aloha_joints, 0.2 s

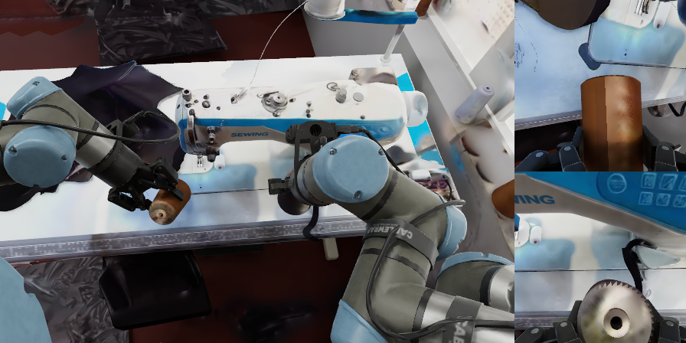R joints -33 -71 -142 -44 73 55, 364 -130 136, 37 0 -93, 0 -100 0, 65. L joints -75 -95 -126 -76 64 12, 371 138 84, -26 -53 -80, 24 -84 48, 60. Camera 81 3 764, 46 -8 -89, -9 -100 4
[-1.314, -1.661, -2.194, -1.327, 1.122, 0.207, 0.69, -0.579, -1.240, -2.486, -0.770, 1.280, 0.956, 0.74]

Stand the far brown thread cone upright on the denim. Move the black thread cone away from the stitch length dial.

[-1.240, -1.839, -2.049, -1.610, 1.082, -0.043, 0.45, -0.561, -1.408, -2.473, -0.623, 1.275, 0.975, 0.49]
